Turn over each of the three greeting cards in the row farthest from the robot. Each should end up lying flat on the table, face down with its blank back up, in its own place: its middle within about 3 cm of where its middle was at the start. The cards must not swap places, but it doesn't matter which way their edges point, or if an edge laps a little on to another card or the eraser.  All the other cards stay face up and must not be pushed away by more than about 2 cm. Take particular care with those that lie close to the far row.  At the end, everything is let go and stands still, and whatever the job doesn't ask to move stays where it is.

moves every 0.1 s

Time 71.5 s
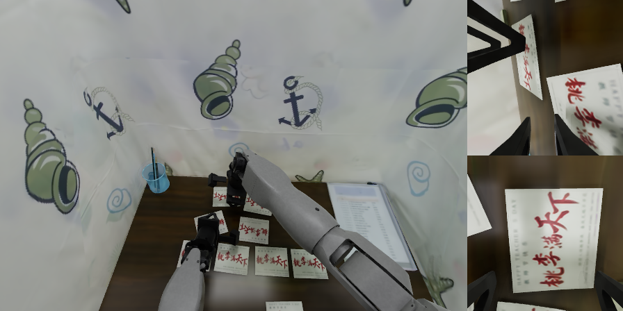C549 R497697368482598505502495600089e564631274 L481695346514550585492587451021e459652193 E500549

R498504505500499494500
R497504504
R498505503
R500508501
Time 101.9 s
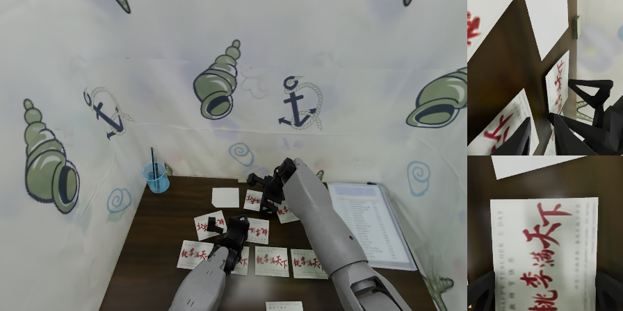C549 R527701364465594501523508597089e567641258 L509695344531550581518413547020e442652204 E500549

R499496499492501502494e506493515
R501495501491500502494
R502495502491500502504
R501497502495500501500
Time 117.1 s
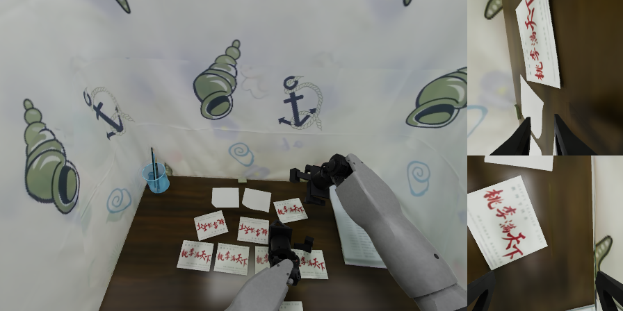C549 R564681364477594524516479596090e606639247 L538694339509550586495586450021e459653214 E500549

L508501494500501500500
Re500501500 L507501495e496501504
L508500494
Re500501500 L503500498e494501506
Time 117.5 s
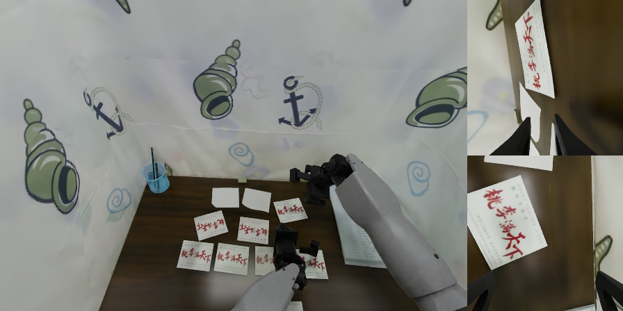C549 R564681364477594524516479596090e606639247 L541694336510550586494586450021e459653215 E500549

L504501497
Re500501500 L503501498e497501503
L504501497e500501500
L506501496
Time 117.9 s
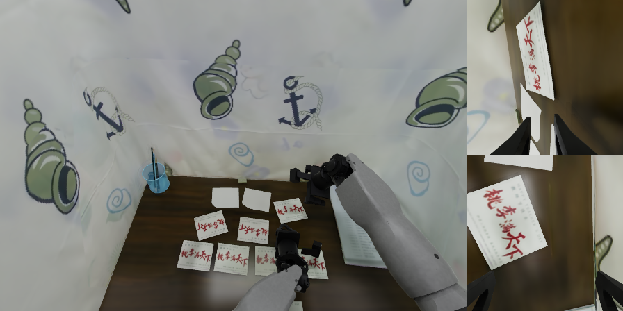C549 R564681364477594524516479596090e606639247 L543694335509550586494587450021e458653216 E500549

Re500502500 L504502497e497501504
L503502497500501500500
L504501498
L503501497
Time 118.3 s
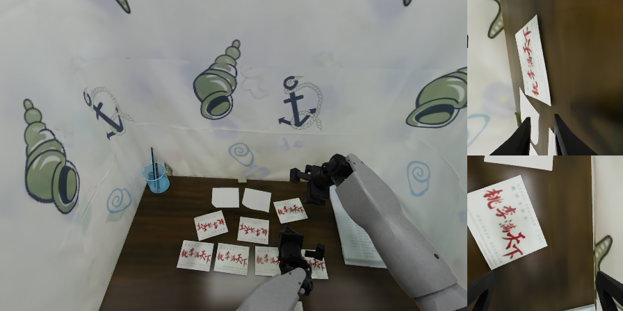C549 R564681364477594524516479596090e606639247 L545694334511550586494587450021e458653217 E500549

Re500502500 L502501498e497501503
L503502497
L503501498
L499502499
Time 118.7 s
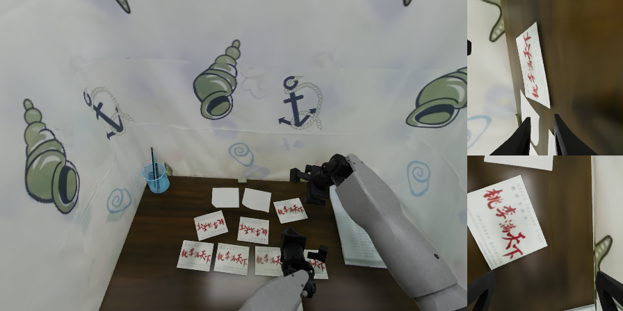C549 R564681364477594524516479596090e606639247 L547694332511550586493587451021e458653217 E500549

L498502500
L499502500
L499502500
L499502500
L499502500
L500502500
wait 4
Re499502500
R498501501500499500500e495503500
R496501502500497501500e489505501
R493500502499495502500e482508501
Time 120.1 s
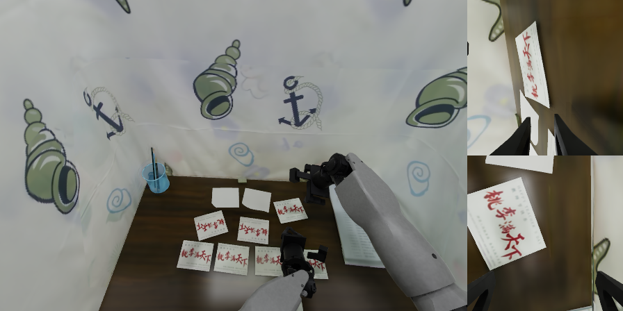C549 R564680364476594524513479597090e603640247 L547694332511550586493587451021e458653217 E500549

R492502501499494503500e477509501
R490504499498493503500e473510501
R489507496497493503500e469510500
R489508495497492503500e466510500
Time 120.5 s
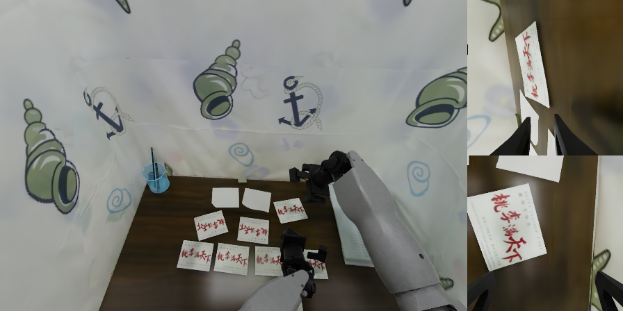C549 R562681364471594519505481598090e594643248 L547694332511550586493587450021e458653217 E500549

R489509493497492503500e465510500
R490512491496492502500e464509499
R491514488495491502500e464508499
R491516486495491502500e465506499
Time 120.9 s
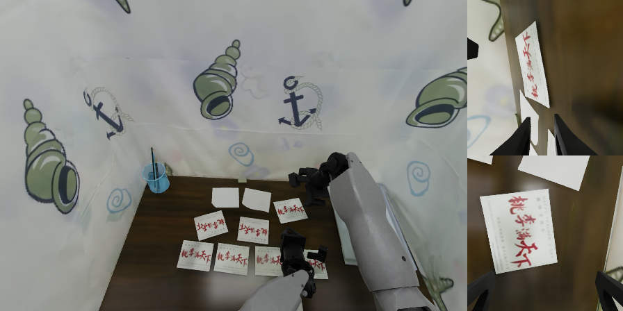C549 R561684361468594511493486599090e581645248 L547694332511550586493587450021e458653217 E500549

R492517485495492502500e467505498
R492517485495493501500e470504498
R493516485495494501500e473503498
R494513487496495501500e478502499
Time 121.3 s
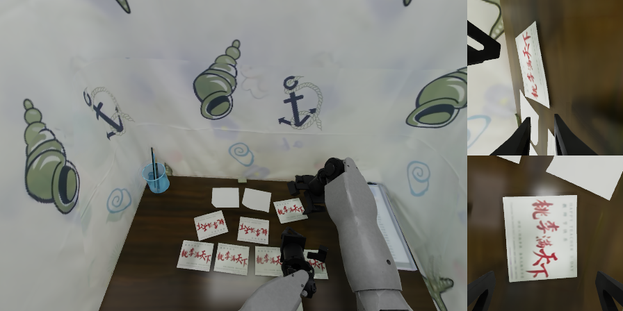C549 R559689356466594502484492598090e571646247 L547694332511550586493587451021e458653217 E500549

R495511490496496501500e483502499
R497508493497497500500e490502499
R498505497e495501499
R499503499
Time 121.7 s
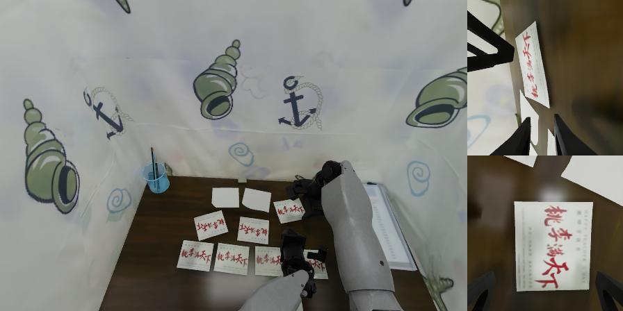C549 R558692354466594498481495598090e567646247 L547694332511550586493587451021e458653217 E500549

R501502499
hold
hold
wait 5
R500507502
